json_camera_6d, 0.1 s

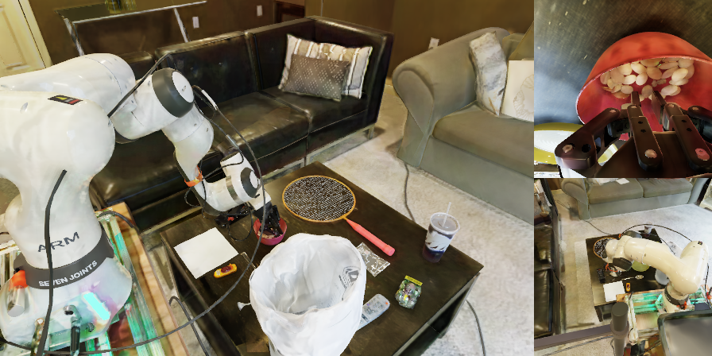R 41 201 1214, 47 79 40, 30 -57 77, 16. Camera 899, -2 -81 -59
{"arm": {"position": [0.041, 0.201, 1.214], "rotation": [-0.831, 0.238, 0.504, 0.302, -0.568, 0.766], "gripper": 0.016}}

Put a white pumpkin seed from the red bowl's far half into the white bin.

{"arm": {"position": [0.037, 0.203, 1.219], "rotation": [-0.840, 0.224, 0.495, 0.301, -0.565, 0.768], "gripper": 0.000}}
